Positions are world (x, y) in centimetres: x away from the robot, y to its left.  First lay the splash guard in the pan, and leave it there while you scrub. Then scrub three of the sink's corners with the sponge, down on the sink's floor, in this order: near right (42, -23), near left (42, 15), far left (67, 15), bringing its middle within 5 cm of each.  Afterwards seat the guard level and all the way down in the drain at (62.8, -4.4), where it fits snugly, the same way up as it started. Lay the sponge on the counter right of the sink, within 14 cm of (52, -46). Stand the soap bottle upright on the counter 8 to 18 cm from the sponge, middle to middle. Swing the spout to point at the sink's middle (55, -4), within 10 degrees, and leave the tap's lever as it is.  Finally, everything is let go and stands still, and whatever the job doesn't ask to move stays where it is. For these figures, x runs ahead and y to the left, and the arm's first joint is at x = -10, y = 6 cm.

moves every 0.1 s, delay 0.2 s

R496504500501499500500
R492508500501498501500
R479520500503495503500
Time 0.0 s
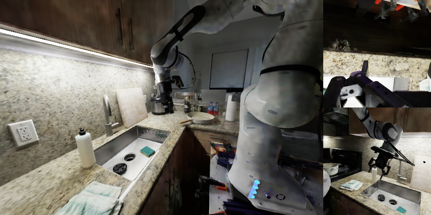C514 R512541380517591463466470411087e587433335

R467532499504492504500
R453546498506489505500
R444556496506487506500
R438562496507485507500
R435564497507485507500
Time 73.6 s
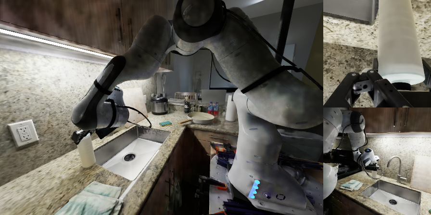C514 R396569368437577513481500402062e525460339

R554462514500505500490
R577473522499507500490
R593480528499509500490
R597482542500511501490
R596482552501512501490
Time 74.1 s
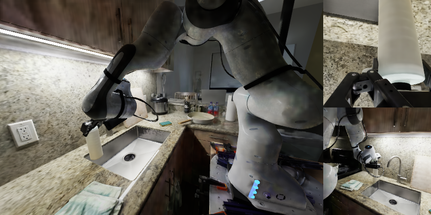C514 R405561372438577515477501403062e532453338

R584480564502513501490
R573480573503514501490
R560480579503515502490
R551481582503516502490
R545482583502517502490
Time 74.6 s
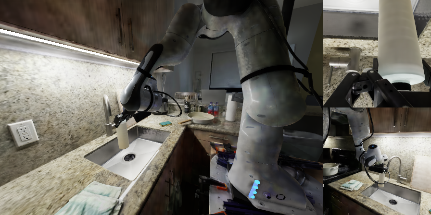C514 R438560397443578525459499409062e550443349

R542482584502517502490
R539482584502517502490
R537482587502516502490
R533484589501516502490
R529487592501516503490
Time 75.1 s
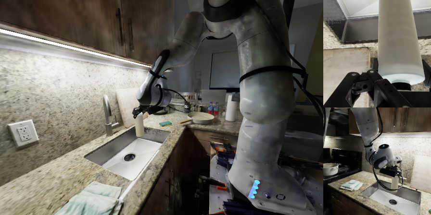C514 R457558429450578538440501420062e555442355

R524490595500515503490
R519494598500514502490
R514496601500513502490
R509497603501512502490
R503497596502511502490
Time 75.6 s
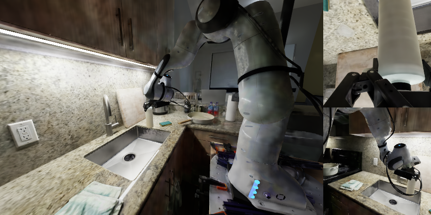C514 R472556462459578547425501433062e555446363

R499498590502509502490
R495502574502507502490
R493505562502506502490
R491514543502503502490
R491522528
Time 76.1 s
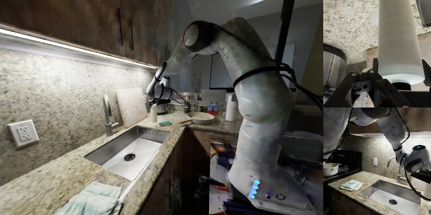C514 R478557493465578552417501444062e549455374

R491522517
R492517513
R493509512503500502490
R494503511503500503490
R494497510503500503490
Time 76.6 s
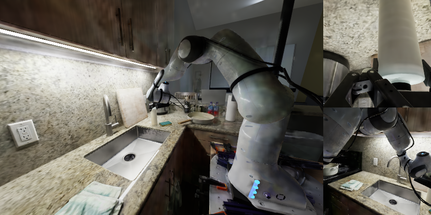C514 R477567499467579552416501446062e546463381

R495493509503500503490
R496493508503500502490
R496493508503500502490
R496493508503500502490
R496493508503500502490
R496494507503500502490
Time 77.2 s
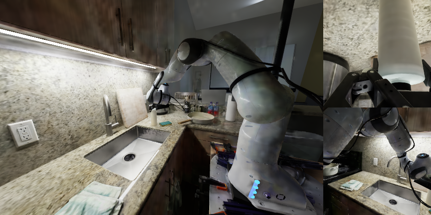C514 R477569500467579552416500446062e545465382

R498495505
R499497503
hold
hold
hold
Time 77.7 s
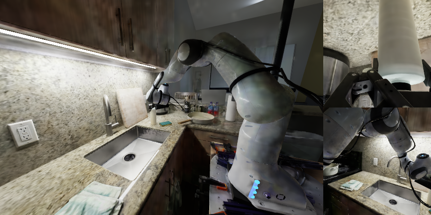C514 R476568502466577554416500446062e545466383

hold
hold
hold
hold
R501499498500500500526
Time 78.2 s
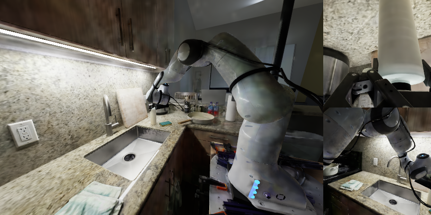C514 R476567502465576554416500446062e546466383

R501497497500500500526
R507494489500500500526
R512491480499500499519
R523486462498500499510
R533481445497499499500
